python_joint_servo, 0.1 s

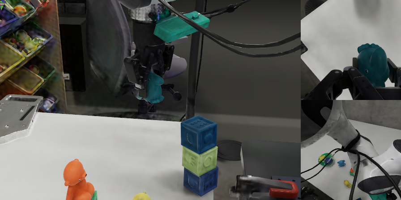R joints -21 22 -19 -130 12 151 -15, 404 -360 196, 0 -3 -100, 56 83 -3, 47. Camera 295 493 569, 12 -90 -42, -99 -13 0
arm.servo_j([-0.368, 0.380, -0.333, -2.267, 0.208, 2.637, -0.257])
arm.gripper.move(0.047)

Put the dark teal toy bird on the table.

arm.servo_j([-0.428, 0.521, -0.272, -2.130, 0.275, 2.624, -0.319])
arm.gripper.move(0.006)
